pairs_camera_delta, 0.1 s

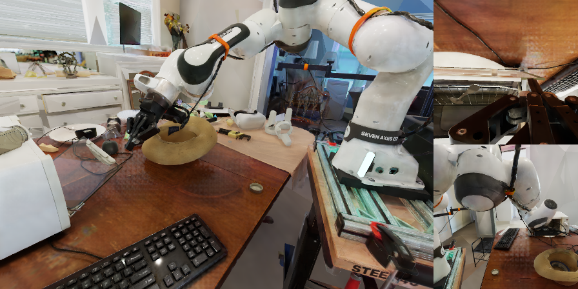R -251 5 605, -43 86 -26, 83 26 -50, 0. Camera 421, 8 -91 -41

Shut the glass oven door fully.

position x=+1 y=+26 z=+5 rotation rx=+0.9 ry=-2.0 rz=+1.1 grip=+1
